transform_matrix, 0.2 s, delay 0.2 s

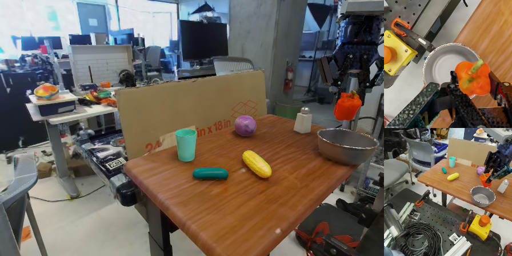R 458 -121 137, -16 24 -96, 78 62 2, 41. Camera 275 431 253, 76 -55 -35, -59 -81 -1
matrix: -0.603 0.782 -0.158 0.458 0.746 0.623 0.235 -0.121 0.282 0.024 -0.959 0.137; gripper: 0.041

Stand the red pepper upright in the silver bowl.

matrix: -0.509 0.764 -0.396 0.453 0.607 0.645 0.464 -0.128 0.610 -0.004 -0.792 0.085; gripper: 0.000
